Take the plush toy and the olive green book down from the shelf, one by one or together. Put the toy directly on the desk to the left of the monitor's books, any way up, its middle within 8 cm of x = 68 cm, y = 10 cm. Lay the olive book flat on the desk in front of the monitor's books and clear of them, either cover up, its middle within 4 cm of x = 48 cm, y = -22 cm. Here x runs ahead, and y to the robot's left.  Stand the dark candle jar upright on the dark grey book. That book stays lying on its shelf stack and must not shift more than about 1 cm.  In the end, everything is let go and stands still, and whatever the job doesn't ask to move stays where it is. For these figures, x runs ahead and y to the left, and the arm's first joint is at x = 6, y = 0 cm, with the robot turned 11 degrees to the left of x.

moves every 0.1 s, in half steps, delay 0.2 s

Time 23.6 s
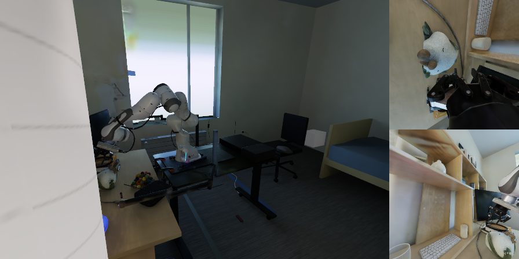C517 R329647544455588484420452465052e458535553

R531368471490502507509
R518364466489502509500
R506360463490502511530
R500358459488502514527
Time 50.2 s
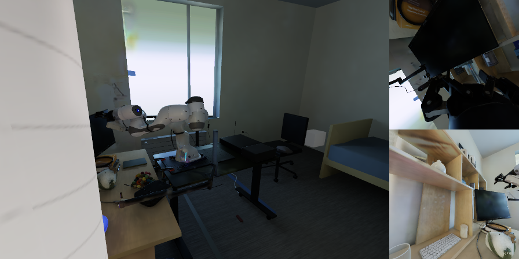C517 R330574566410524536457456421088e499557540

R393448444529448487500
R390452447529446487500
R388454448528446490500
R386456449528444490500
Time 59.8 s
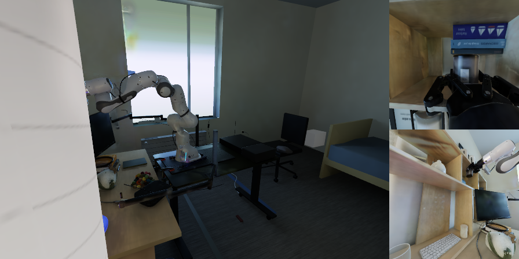C517 R288534513408522468533500406071e443522578

R425476452497500508490
R418478457497500508490
R416476458499500507490
R417476460499500507490
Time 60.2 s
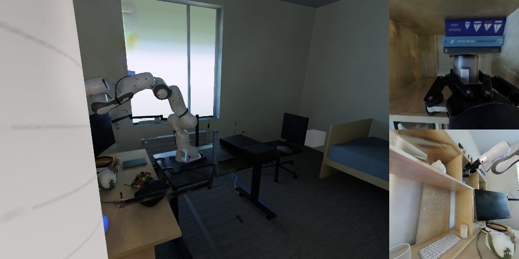C517 R282534506408521466534499406071e437526577

R418476461499500507490
R419476463499500507490
R422478466499500507490
R426478471497500508490e420592482
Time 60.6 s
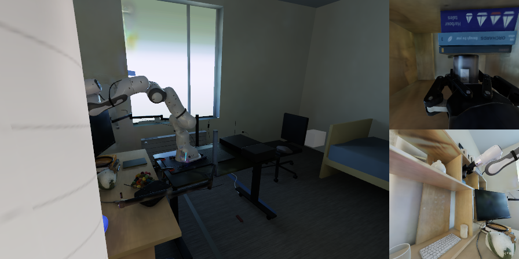C517 R273535501408521467534500406071e428533576

R437478475497498508490
R450486480497498508490
R463492485499498507490
R469494494499500507490
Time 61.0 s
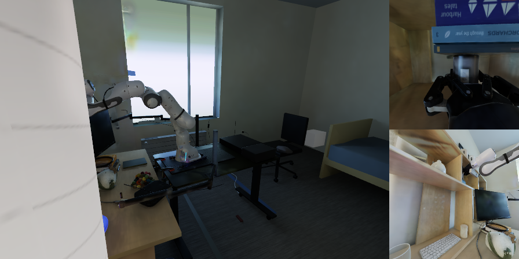C517 R266535497408521467534500406071e420541574

R475496498498500505490
R478502501
R481506502
R481510502
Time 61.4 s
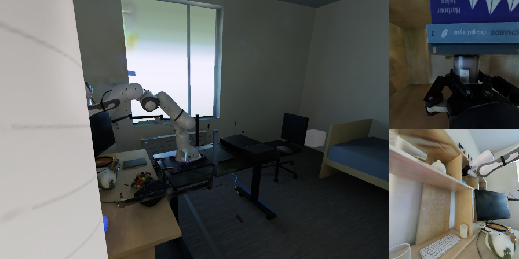C517 R264536496408519467534500406072e418545573

R481510502
R482510503
R484510503
R484512503
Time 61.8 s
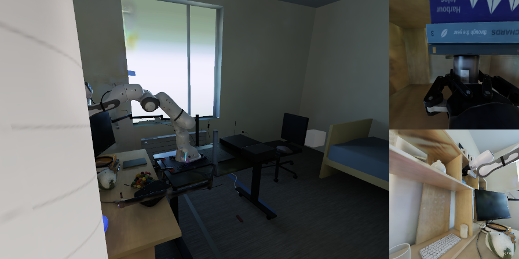C517 R264536496408519467534501406072e417546573

R484512503
R484510503
R484510503
R486510504
R491512504
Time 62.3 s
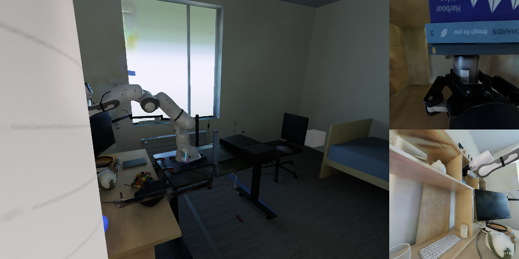C517 R263536496407518467534500406072e416547573

R494512502
R497512503
R497512503
R497512503
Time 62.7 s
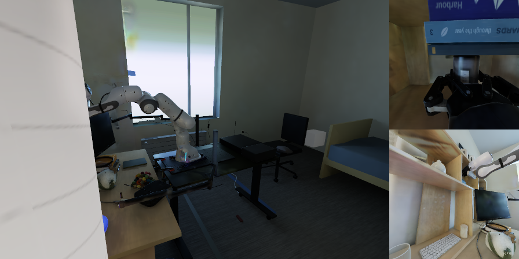C517 R262536496407517466534500406072e415548572

R497512503
R499512503
R499512503
R499512503
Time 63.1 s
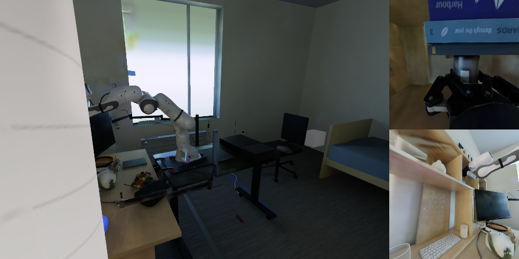C517 R262536496407517466534500406072e415549572

R499512503
R499512503
R499512503501500497517
R499512503501500497517
R499512503501500497517
R501504502502500499510
R507490501
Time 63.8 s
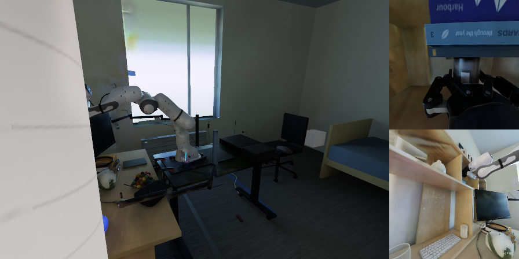C517 R261539496407517466534500406087e415549572

R507488501
R507488501
R507488501
R507488501
R507488501
R507488501
R507488501
R530484509
R551480517
R578476525
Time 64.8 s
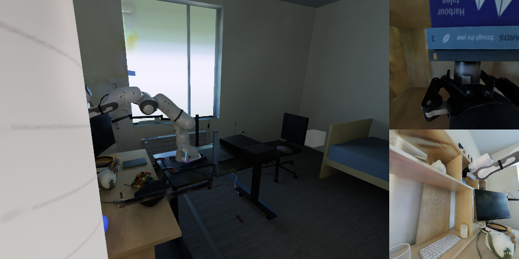C517 R261539497407517466534500406088e416548572

R600466531498500494500
R618460541496500491500
R621464548494500487500
R614472551494500485500
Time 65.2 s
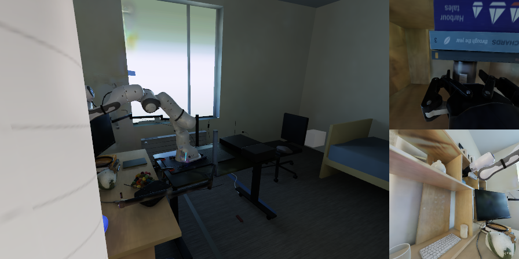C517 R268537497407516467534504406088e423542571

R604484549495498485500
R592492541494498485500
R580496535494498487500
R571496528493498490500
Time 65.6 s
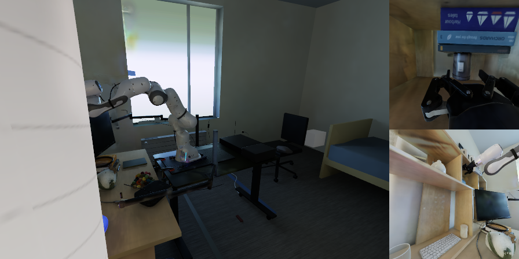C517 R279533503407520468533504406088e435530572

R562494523493496490500
R557494521494496492500
R551492522492496492500
R549490522492498492500
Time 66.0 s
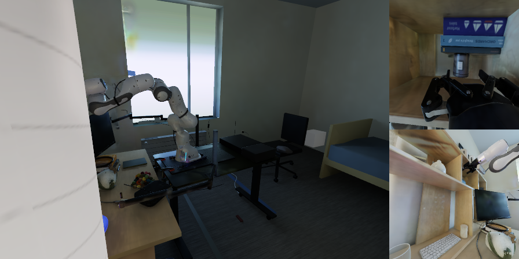C517 R284534504408522468533504406088e440526573

R549490518492498492500
R546490515493498494500
R539492514493498494500
R532494513493498494500
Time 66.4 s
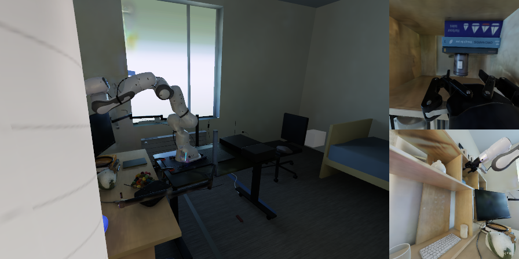C517 R287533506408523469533504406088e443524575

R527496512493498494500
R525494513493498494500
R524494511493498494500
R522492510493498494500
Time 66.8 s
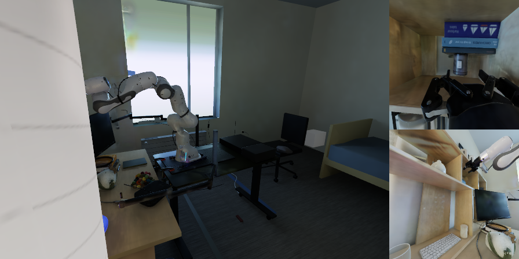C517 R289533506408524468533503406088e445522576

R517492510494498496500
R511494506
R505498502
hold
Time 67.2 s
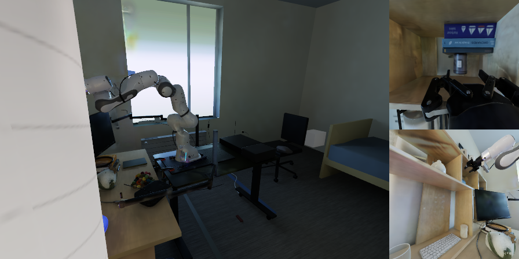C517 R292532508409525467534500406088e446521578

R498502494
R495500493
R496500495
R494498496
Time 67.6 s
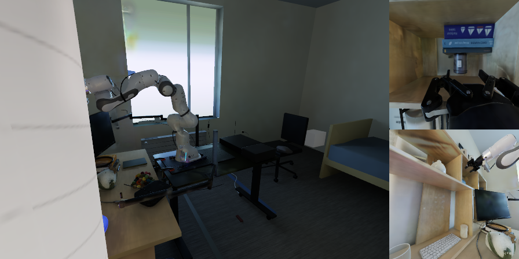C517 R292532508409525466534499406088e447520579

R493498499
R493498499
R493498499
R493498499
R491498500
R493498499
R494496501
R496496500
R497496499
